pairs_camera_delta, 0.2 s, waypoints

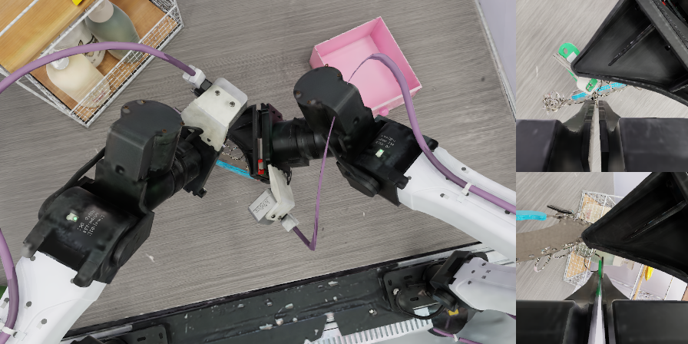R -50 -66 570, -90 10 42, -43 -19 -88, 4. L -69 -33 568, 44 -43 79, 79 60 -12, 3. Camera 764, 0 -18 -98

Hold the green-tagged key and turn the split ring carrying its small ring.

R: position x=-1 y=-2 z=-4 rotation rx=+0.6 ry=-0.3 rz=+0.0 grip=-4 | L: position x=-2 y=+3 z=-1 rotation rx=-0.2 ry=-0.4 rz=-0.2 grip=-3
